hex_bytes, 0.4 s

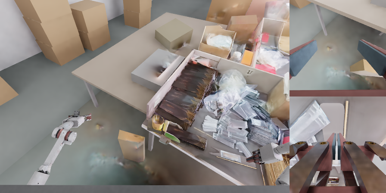R 658 907 272, -16 99 6, -32 1 -95, 3. L -412 796 533, -3 66 75, 100 0 3, 78. Base. Camera 955, 0 75 66, 100 0 0

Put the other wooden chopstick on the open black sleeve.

7E380E90F8037FE7F4F40800800800800800800002800800800
